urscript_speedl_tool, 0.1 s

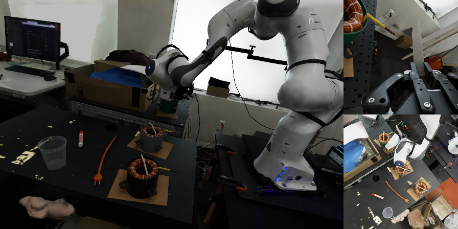R 156 316 913, 65 48 59, 69 -71 -17, 19. Camera 572, 7 44 90, 99 -16 0

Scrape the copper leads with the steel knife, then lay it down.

speedl(in_tool([0.045, -0.007, 0.041, -0.02, 0.00, -0.03]), a=5)
rq_move(255)
